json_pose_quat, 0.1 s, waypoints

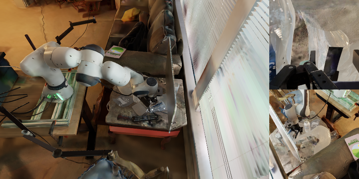R 662 31 37, 7 25 -97, -63 76 15, 57. Camera 508 -715 1112, 2 63 -78, 100 -3 0
{"arm": {"position": [0.662, 0.031, 0.037], "rotation": [0.073, -0.329, 0.935, 0.107], "gripper": 0.057}}

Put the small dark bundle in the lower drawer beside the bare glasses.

{"arm": {"position": [0.669, 0.031, 0.023], "rotation": [0.077, -0.336, 0.933, 0.103]}}
